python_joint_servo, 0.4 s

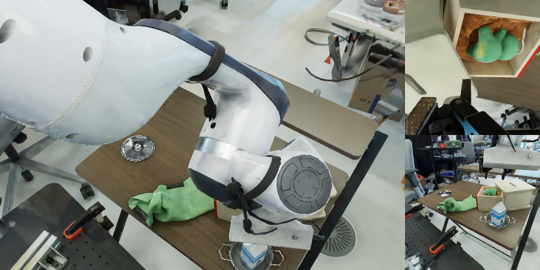R joints -8 19 -13 -123 60 139 -106, 593 -131 176, 37 40 -83, -64 76 8, 67. Camera 224 -341 805, 47 46 -76, 70 -72 0
arm.servo_j([-0.132, 0.325, -0.230, -2.142, 1.041, 2.427, -1.853])
arm.gripper.move(0.067)

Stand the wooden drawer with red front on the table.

arm.servo_j([0.098, 0.317, -0.316, -2.166, 0.803, 2.654, -1.088])
arm.gripper.move(0.056)
